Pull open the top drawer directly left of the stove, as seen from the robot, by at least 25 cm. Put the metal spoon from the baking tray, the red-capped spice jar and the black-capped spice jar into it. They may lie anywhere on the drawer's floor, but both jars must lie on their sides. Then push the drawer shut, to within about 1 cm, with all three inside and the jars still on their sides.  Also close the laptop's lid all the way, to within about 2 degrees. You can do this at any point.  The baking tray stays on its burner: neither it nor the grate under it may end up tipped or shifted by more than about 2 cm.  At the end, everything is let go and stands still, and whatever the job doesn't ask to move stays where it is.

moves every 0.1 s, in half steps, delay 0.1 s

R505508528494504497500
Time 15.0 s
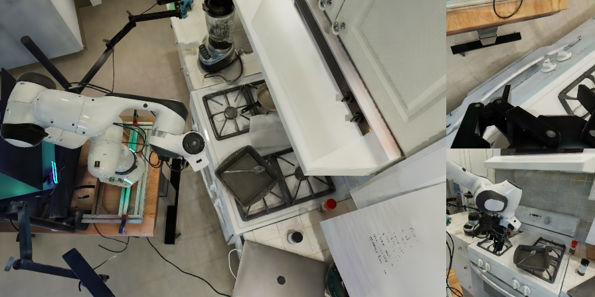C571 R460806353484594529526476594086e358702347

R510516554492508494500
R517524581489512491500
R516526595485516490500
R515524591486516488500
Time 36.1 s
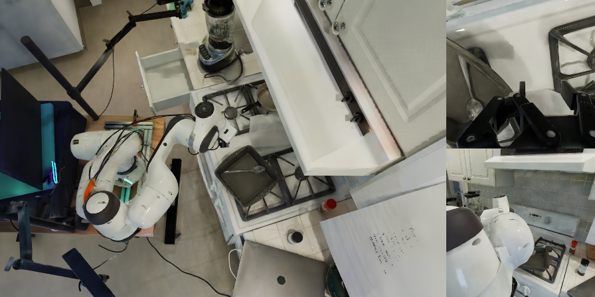C571 R502826373523597509492493599049e410750276

R566484398492498497500
R565484400492498497500
R560484407493498498500
R554484412494498497500
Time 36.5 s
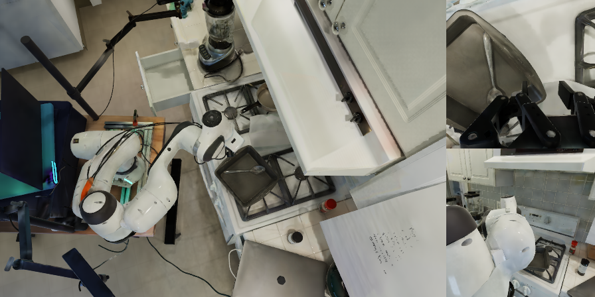C571 R510825362524597506494495600043e407749276

R547484422494496497500e486490500
R537486434493496498500e487488501
R532486441493496498500
R531488448494496497500
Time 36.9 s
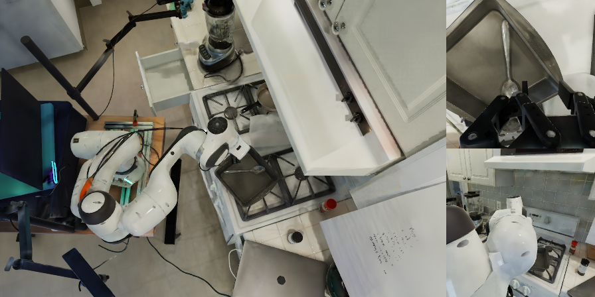C571 R514825354525597504495497600043e406749275

R529488450496496498500
R528488451
R528488451
R527488453
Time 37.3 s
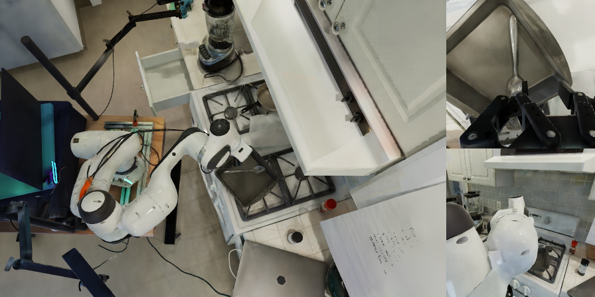C571 R516824351525597503495498600043e406748276

R527488453
R522488457
R519490462
R515490466
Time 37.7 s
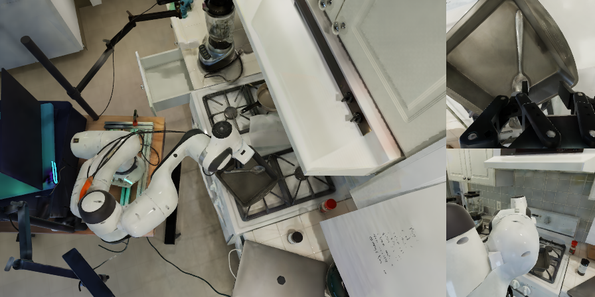C571 R518824349525597503495498600043e406748276

R515490469
R515490469
R515490469
R512492472
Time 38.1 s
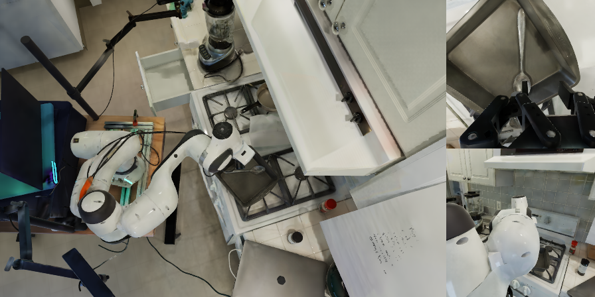C571 R519824348525597503495499600043e406748276

R507494482
R502498493
hold
R498500504
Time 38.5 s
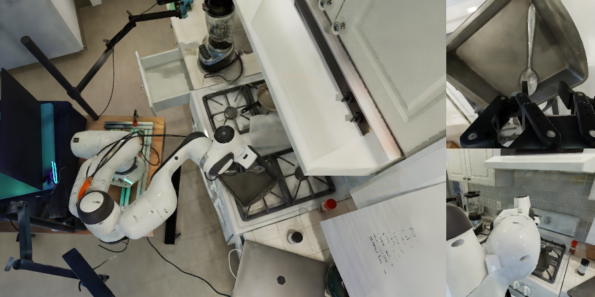C571 R520823344525597502493499600043e405748275

R498500504
R498500504
R498500504
R498500504
R498500504
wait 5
R497516497497502508500
R493536490498504518500
R490562484498504532494
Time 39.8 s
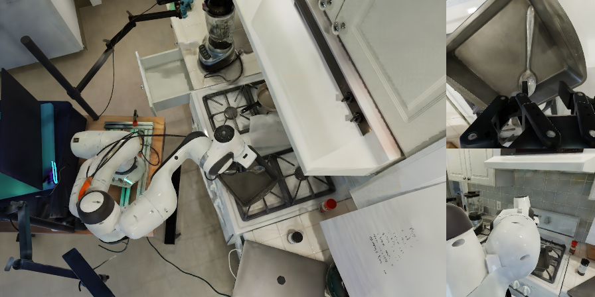C571 R519824345524597503493499600043e406748276

R492580477496506542494
R500562480495502532495e562496524
R506558483495502524500e552496522
R506554483495500515500
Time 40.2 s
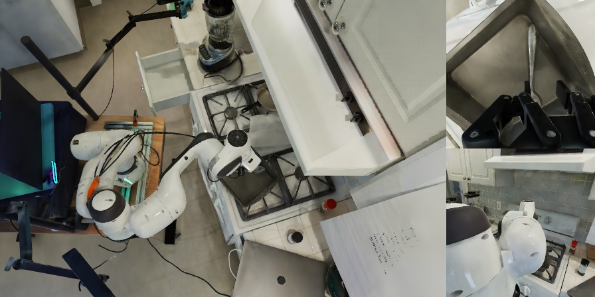C571 R517834344507600503496498600037e412750277

R499554479494500514500
R499550479494500511500
R500544483497500508500
R503536486497498506500
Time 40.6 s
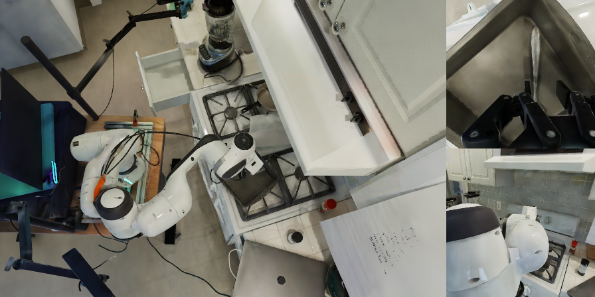C571 R517841343502600502497498600037e416751278

R504532490e514496509
R506528492e513496507
R507528493
R510526493
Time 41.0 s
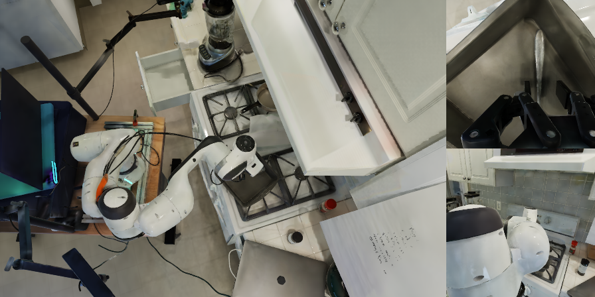C571 R516844342499600501497499600037e417752279

R511528495
R513522493
R513518493
R513514493496498496492
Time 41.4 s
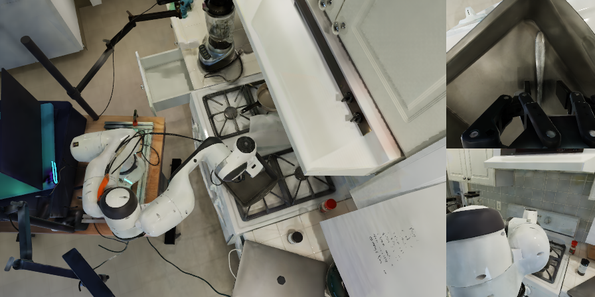C571 R515847342498600502497498600037e418752279

R513512493496498496492
R513512493496498496490
R513512493
R510510493497498497472
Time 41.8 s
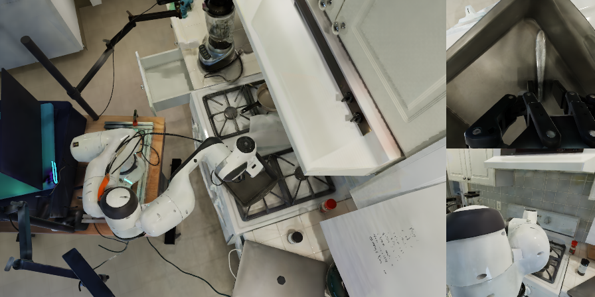C571 R516847342499600501497499600027e418752279

R507506496499498499476
R504502496499500499478
R501500499500500500488
R500502500500500500494
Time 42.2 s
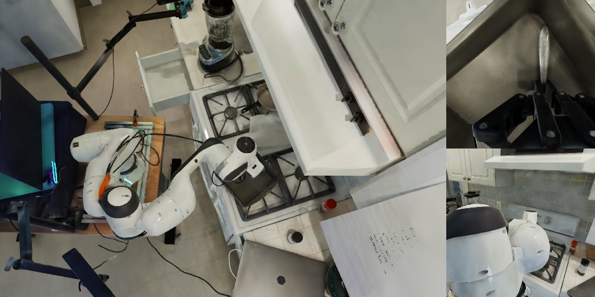C571 R517848341500600500496500600007e419751279

R500502500500500500494
R500502500500500500494
hold
R500472500
R501444499
R502402496
R497368494
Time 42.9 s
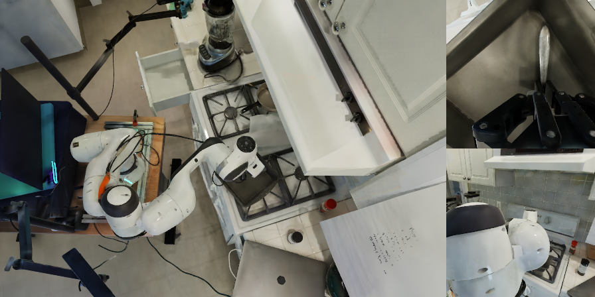C571 R518846341501600500496500600007e418750280

R487356507498496504494e470428521
R480358519498492504494e474424528
R471400545497484506494
R466438563496478507494
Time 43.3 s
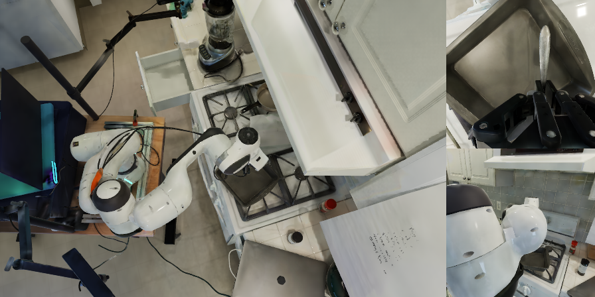C571 R520827345503600502494498600007e417743282

R464470570496476507494
R463490580497474508494
R463496583497474508494
R464498578498476507494e526486525
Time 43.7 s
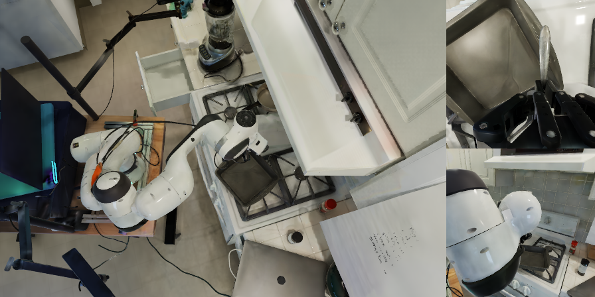C571 R518822357503600501481500598007e420738287

R463498577498476507494e525484526
R463500577498476507494
R466500574498476504494
R467502578498474504494
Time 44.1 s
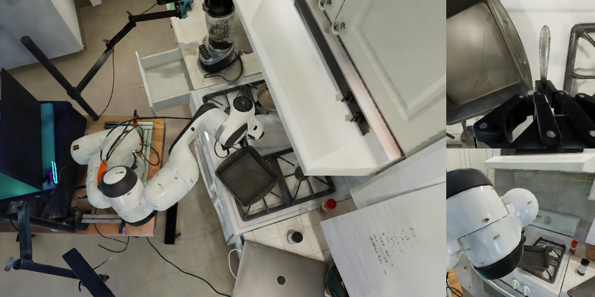C571 R515823371502600500468500595007e425738291

R466506580501474504494
R467506578501476504494
R464508578501474504494e525482537
R463510580500474503494e523480539
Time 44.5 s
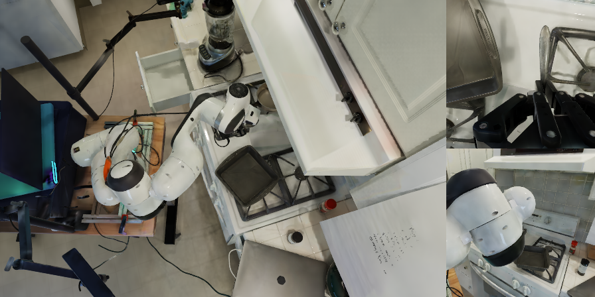C571 R511824384501600500456501590007e431737296

R463508574500474503494
R460508574500474503494
R457508577500474503494
R456510573500476503494
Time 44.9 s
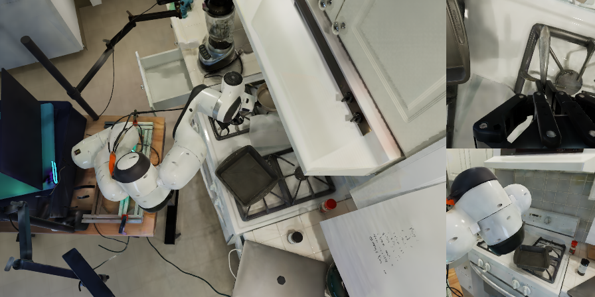C571 R506826397501600500443501582007e436736302

R454512574500474503494
R453514572500472503494e522486543
R456514570500474503494e519484543
R452514568500474503494
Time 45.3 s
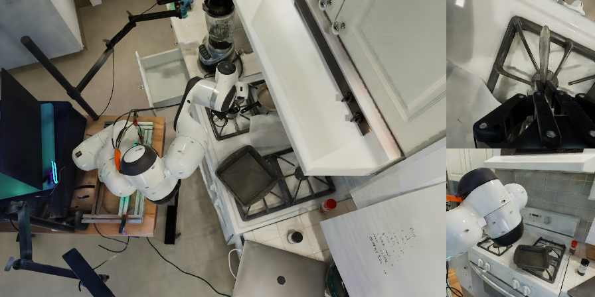C571 R500828410501600500432500574007e441736308

R446512568499474501494
R446512565500474503494
R443514565500474503494
R443516565500472503494
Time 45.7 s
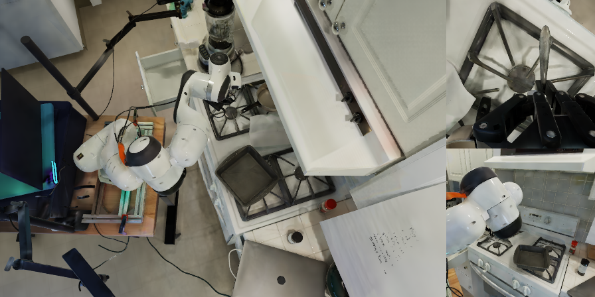C571 R493830421501600500423500564007e445735315

R445516561499474501494e516492546
R442518564499472501494e514492547
R441518562499472501494
R441518557499474501494
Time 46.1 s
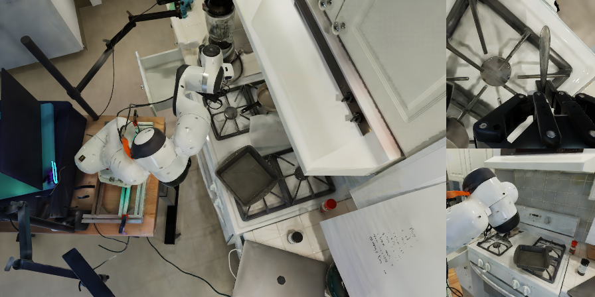C571 R485833432500600500415500552007e448735322

R438518557500474500494
R438520557500472500494
R438520554500474500494
R435522554500474500494e512500547
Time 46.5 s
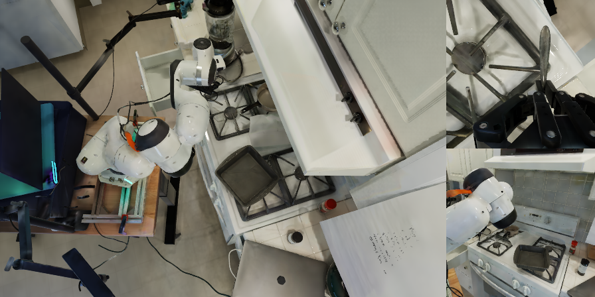C571 R476836442500600500408500540007e451735330

R431522555500472500494e512500550
R432522551500474500494
R431522549500474500494
R430522548500474500494
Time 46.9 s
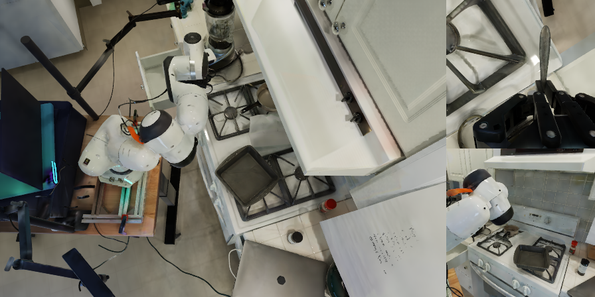C571 R465840452500600500404500527007e453736338

R432522545500474500494
R428524546499474501494
R425524549499474501494e506508555
R428524549500474503494e506510555
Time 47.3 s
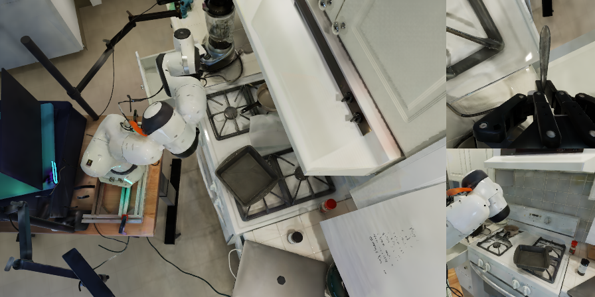C571 R455843459501600500401501514007e454737346

R428524552501474501494
R431524552501474501494
R432522551500476500494
R430524551500474503494
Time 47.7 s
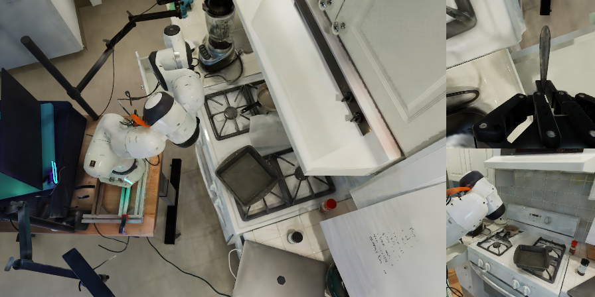C571 R444846467501600500400501500007e454737355

R425526555500474503494
R427526554501476504494e501526565
R425528555500476506494e501530565
R431526549500478506494
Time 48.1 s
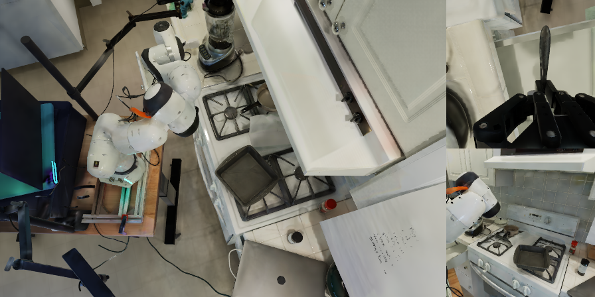C571 R434849474502600500401502487007e453738365

R440524544500480506494
R447522537500482506494
R460520527498488507494
R466520522498490507494
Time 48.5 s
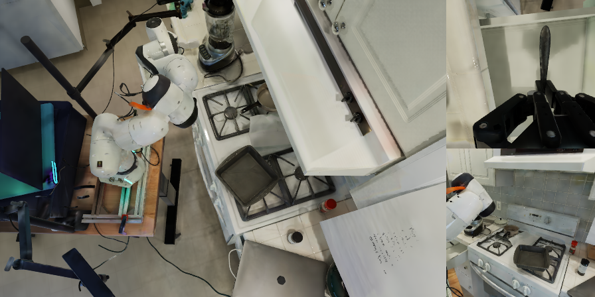C571 R426851481503600500403503477007e452740373

R469518516498492507494
R471518513498492507494
R471518511498494507494
R471516511498494507494
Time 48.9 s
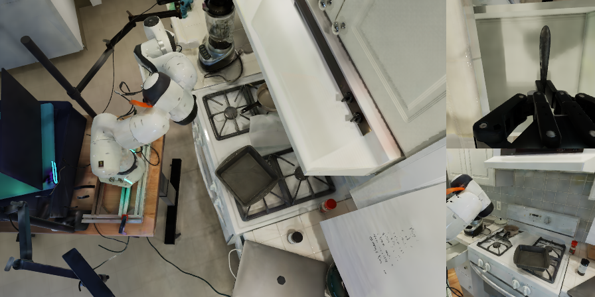C571 R423853484503600501404503473007e451741376

R471516511498494507494
R471516511497494506494
R474516508497496506494
R479514504497496506494
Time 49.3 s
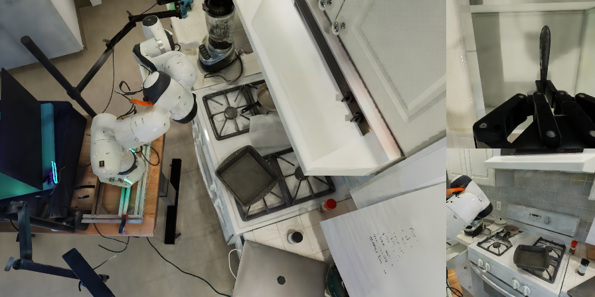C571 R420853486502600501404502471007e451742378

R483512500497498506494
R486512497497498506494
R487512495497500506494
R487512495497500506494
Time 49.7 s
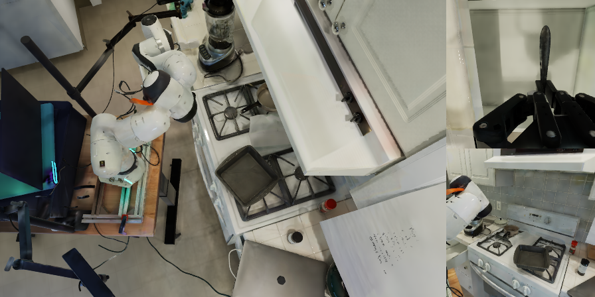C571 R419854486502600501405502470007e451743379

R490510496
R493506496
R496502496
R499498499
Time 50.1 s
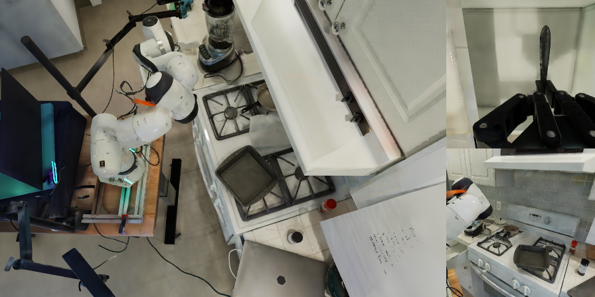C571 R418856486500600500405500470007e452745380

R499494499
R500492500
R500492500
R501494499
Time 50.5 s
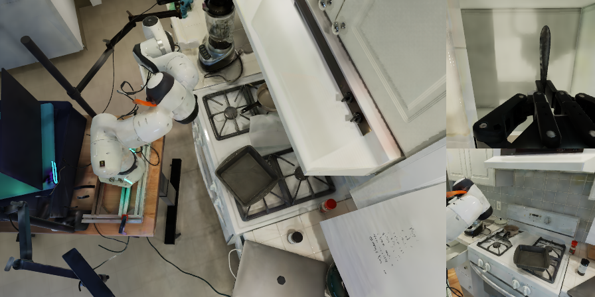C571 R418856486500600500405499470007e452746380

R502498496
R502500496
R502500496
R502500496
R502500496
R502500496
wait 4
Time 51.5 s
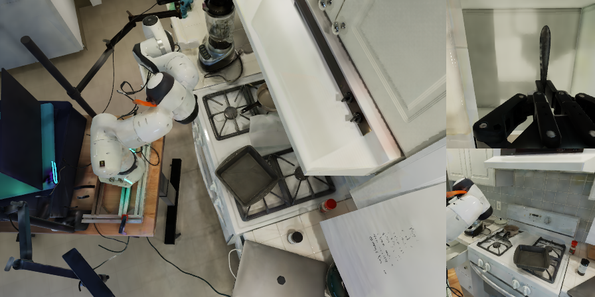C571 R418855486500600500405500470007e452746379

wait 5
R510522504503500494494
R518546507504500490494
R527574511505500487494
R529592516506502486494
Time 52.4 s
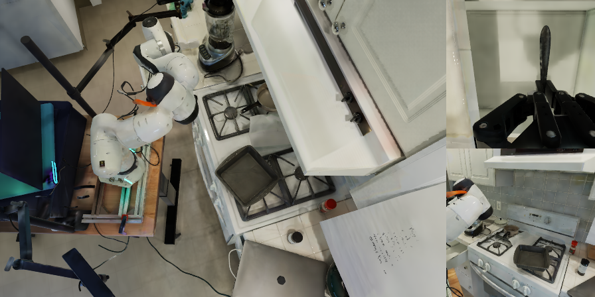C571 R420858485503600500405503468007e452746380

R521590522507504487494
R518592527509504489494
R519596532509504489494e486536555
R518590533507506490494e485536553
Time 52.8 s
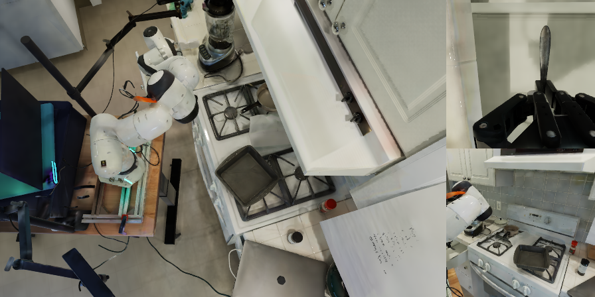C571 R426869485511599502406512467007e452749383

R518596533507506490494
R516596534507504490494
R512594533509504492494
R508590528507504496494
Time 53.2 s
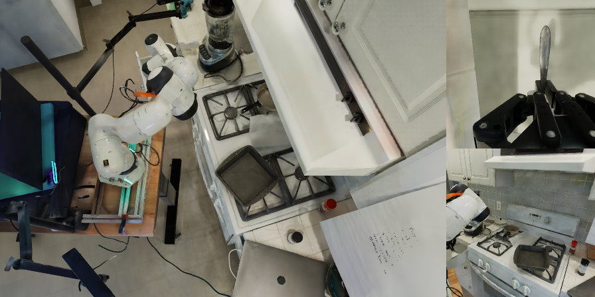C571 R430880487519598504407519468007e451753388

R502582526506504500494
R499572525504504502494
R495562524503504503494
R494556522503504503494
